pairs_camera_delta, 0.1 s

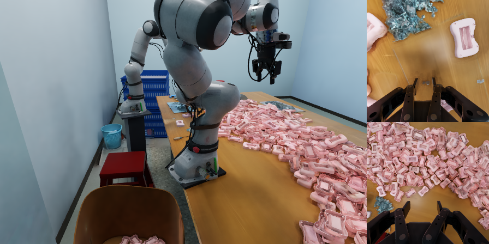R 383 -188 952, 15 89 43, 48 32 -82, 70. L 82 -38 1496, 0 94 33, -100 -3 8, 38. Camera 527, 0 -93 -36

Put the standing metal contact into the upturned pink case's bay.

R: position x=+0 y=+0 z=+0 rotation rx=+0.0 ry=+0.0 rz=-0.1 grip=+1 | L: position x=-1 y=-1 z=+6 rotation rx=+1.0 ry=-0.9 rz=-0.2 grip=-1
